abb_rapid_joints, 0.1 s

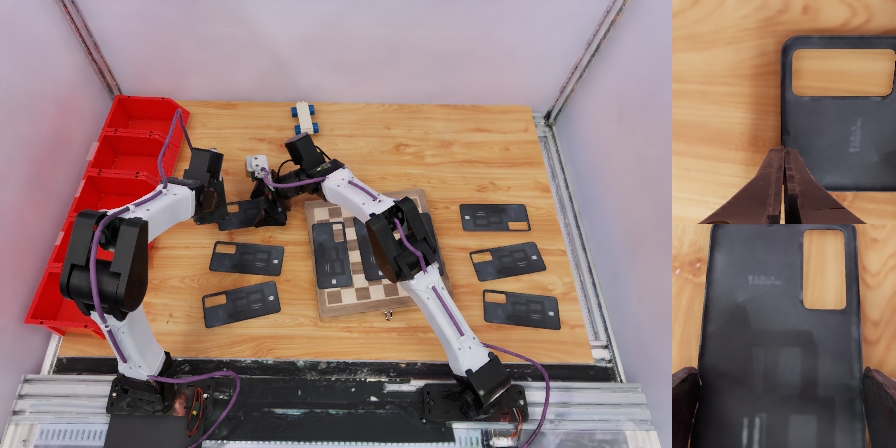R joints 36 156 131 -20 -57 -41, 426 162 18, -19 90 -40, 98 20 0, 76. L joints -11 105 64 -21 -11 -19, 397 250 30, 50 9 -86, 19 -98 0, 1. Camera -157 -26 992, 49 0 -87, 2 -100 1
T_ROB_R: MoveAbsJ [35.8,156.2,130.8,-20.3,-57.0,-40.8], vmax, fine, tool0;
T_ROB_R: g_MoveTo 75.8;
T_ROB_L: MoveAbsJ [-10.6,104.8,64.1,-20.6,-10.5,-19.1], vmax, fine, tool0;
T_ROB_L: g_MoveTo 0.9;

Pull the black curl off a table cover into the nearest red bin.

T_ROB_R: MoveAbsJ [35.8,157.8,130.4,-23.0,-54.7,-40.7], vmax, fine, tool0;
T_ROB_R: g_MoveTo 69.0;
T_ROB_L: MoveAbsJ [-9.5,99.1,62.6,-20.4,-10.9,-19.2], vmax, fine, tool0;
T_ROB_L: g_MoveTo 0.0;
